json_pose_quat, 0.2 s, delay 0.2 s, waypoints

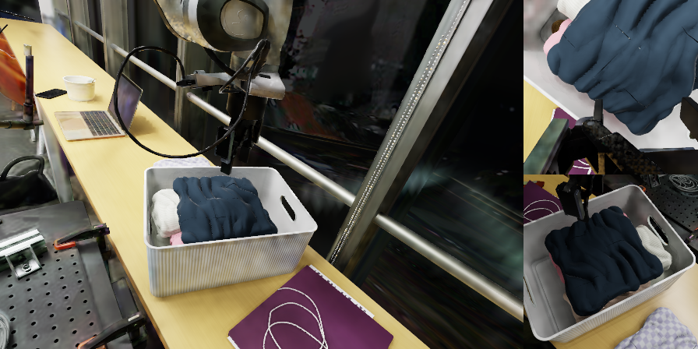R 592 -7 272, -2 -2 -100, 88 47 -3, 72. Camera 292 -411 548, 60 63 -49, 78 -58 21
{"arm": {"position": [0.592, -0.007, 0.272], "rotation": [0.003, -0.515, -0.857, 0.016], "gripper": 0.072}}

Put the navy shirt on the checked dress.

{"arm": {"position": [0.593, -0.006, 0.272], "rotation": [-0.002, -0.500, -0.866, 0.001], "gripper": 0.073}}
